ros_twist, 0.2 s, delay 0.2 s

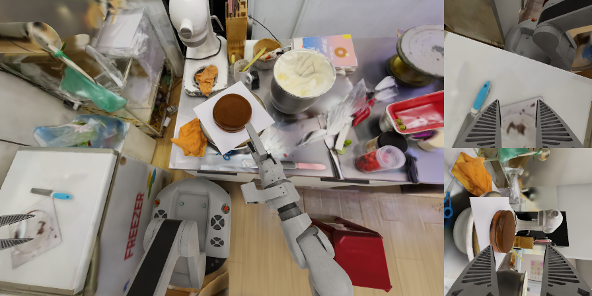R 418 -348 221, 89 40 -21, 18 10 98, 103. L 56 444 149, 8 -22 -97, -94 -34 0, 72. Camera 221 -314 731, 28 11 -95, 7 -99 -9

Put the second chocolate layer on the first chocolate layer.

right_twist: {linear: {x: -0.020, y: -0.009, z: 0.012}, angular: {x: -0.02, y: 0.00, z: 0.01}}
right_gripper: {position: 0.110}
left_twist: {linear: {x: 0.000, y: 0.000, z: 0.000}, angular: {x: 0.00, y: 0.00, z: 0.00}}
left_gripper: {position: 0.072}
